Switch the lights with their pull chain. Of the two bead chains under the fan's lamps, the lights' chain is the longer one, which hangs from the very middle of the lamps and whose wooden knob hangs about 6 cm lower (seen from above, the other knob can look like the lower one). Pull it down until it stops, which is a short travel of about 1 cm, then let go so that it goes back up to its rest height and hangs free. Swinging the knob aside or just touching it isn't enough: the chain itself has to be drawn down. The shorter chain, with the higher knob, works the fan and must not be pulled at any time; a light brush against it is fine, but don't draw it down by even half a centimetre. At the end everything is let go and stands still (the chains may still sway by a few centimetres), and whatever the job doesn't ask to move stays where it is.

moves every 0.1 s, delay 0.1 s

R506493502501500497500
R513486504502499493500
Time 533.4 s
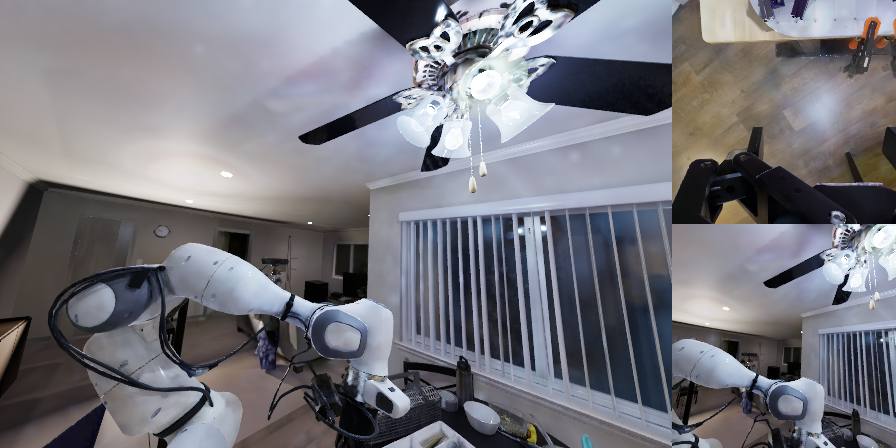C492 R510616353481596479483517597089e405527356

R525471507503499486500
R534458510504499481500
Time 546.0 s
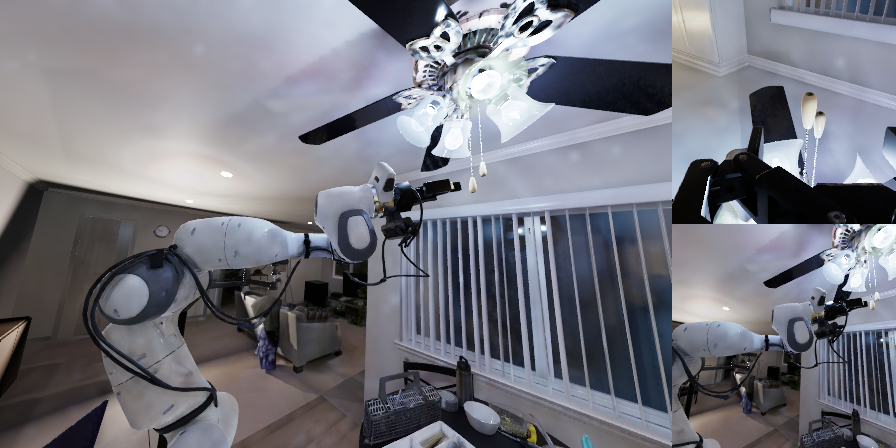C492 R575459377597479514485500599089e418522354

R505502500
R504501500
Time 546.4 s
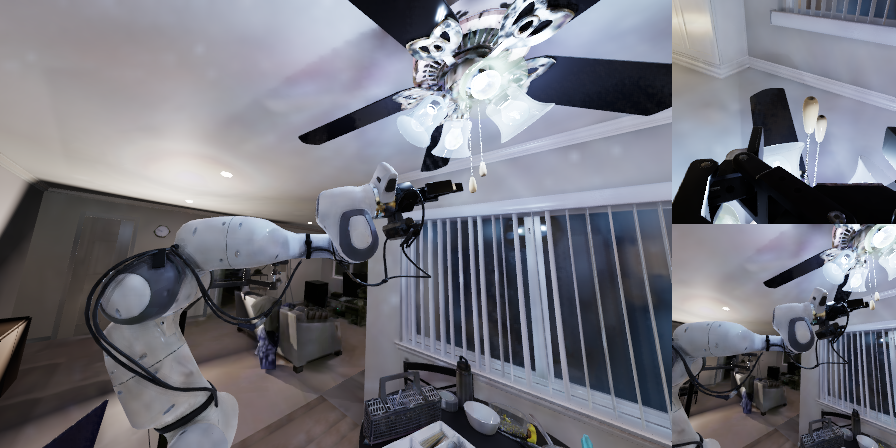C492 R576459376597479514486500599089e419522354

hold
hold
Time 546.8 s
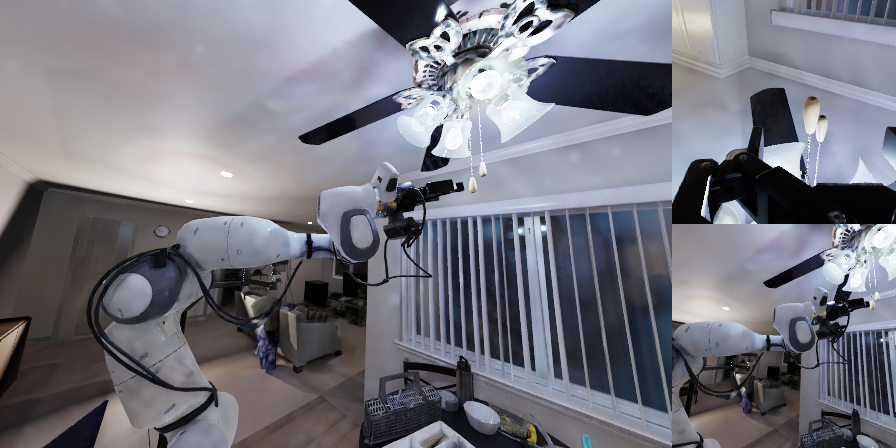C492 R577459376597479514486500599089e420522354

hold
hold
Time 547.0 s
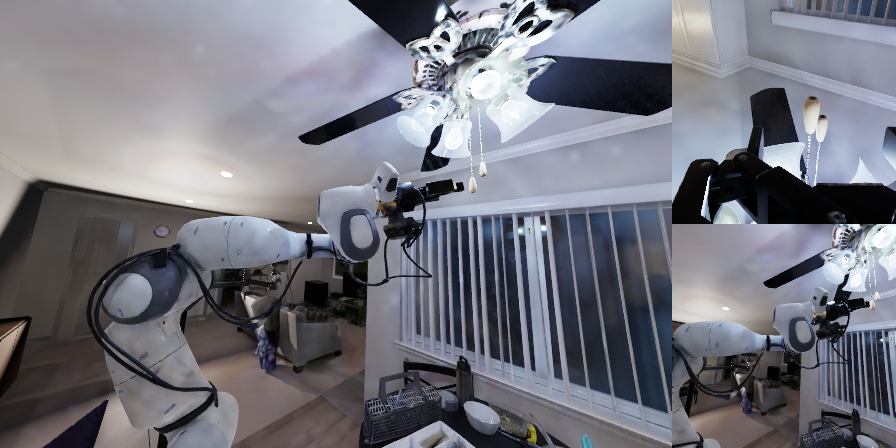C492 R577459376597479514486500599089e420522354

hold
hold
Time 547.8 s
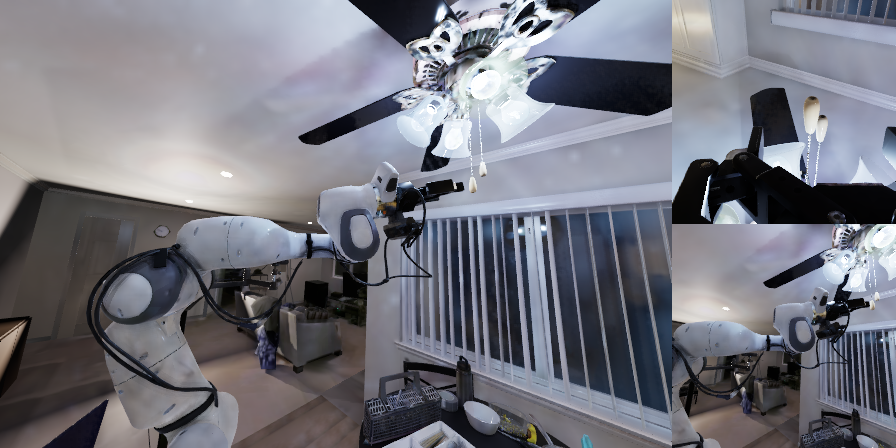C492 R577459376597479514486500599089e420522354

done
